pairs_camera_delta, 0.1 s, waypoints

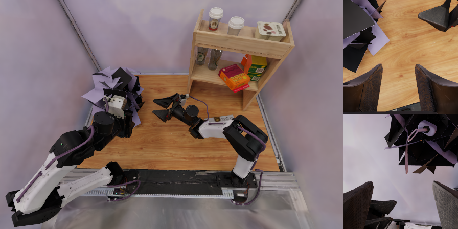R -77 -42 750, -83 -52 20, -15 55 82, 87. L -187 32 637, 25 -44 86, 96 23 -17, 47. Camera 855, -1 -51 -86

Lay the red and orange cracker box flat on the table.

R: position x=+21 y=-13 z=+6 rotation rx=+10.2 ry=+11.0 rz=+1.3 grip=+1 | L: position x=+0 y=+0 z=+0 rotation rx=-0.1 ry=+0.0 rz=-0.5 grip=+1
